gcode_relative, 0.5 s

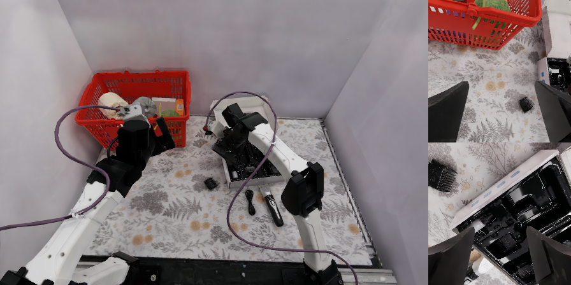R 425 -37 128, 24 30 -92, 90 -43 9, 68. L 356 222 302, 91 3 -41, 15 -95 28, 85. Camera -86 41 858, 62 -1 -79, 2 -100 2

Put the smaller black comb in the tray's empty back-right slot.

T1 G91 G1 X-42.9 Y62.1 Z-34.8 A2.8 B3.0 C39.8 S72.0
